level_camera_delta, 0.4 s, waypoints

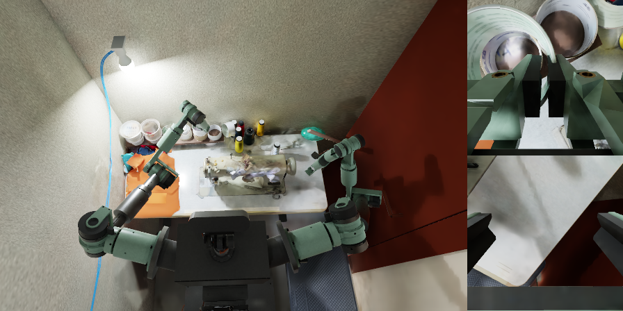R 399 1240 611, -1 96 28, 76 -17 63, 75. L -172 1247 839, 14 95 28, 90 0 -44, 5. Camera 1428, -1 88 48, 100 1 0

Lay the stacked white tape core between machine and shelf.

R500500500 L483502430500500500495
